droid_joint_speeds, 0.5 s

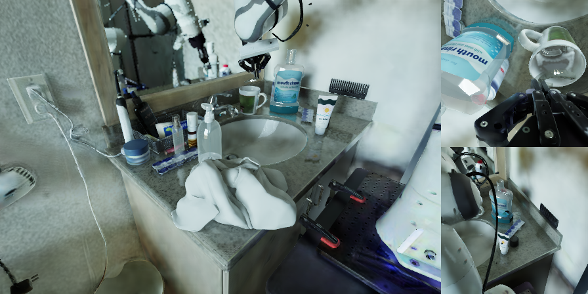R joints 9 23 -28 -104 -17 135 38, 644 -260 164, 8 -41 -91, 71 66 -24, 6. Camera 85 544 382, 60 -62 -51, -72 -69 0

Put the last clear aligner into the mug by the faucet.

[0.00, 0.04, 0.00, 0.04, 0.00, -0.01, 0.00, 1.00]
